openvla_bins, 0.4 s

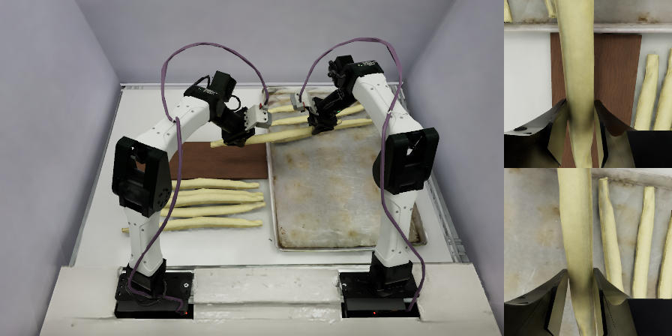R 189 -126 897, -57 40 72, -17 -91 38, 28. L -29 -90 893, 59 28 76, 8 91 -40, 28. Camera 859, 1 -50 -87

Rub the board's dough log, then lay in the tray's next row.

173 118 137 136 143 116 63 174 120 132 132 134 120 64
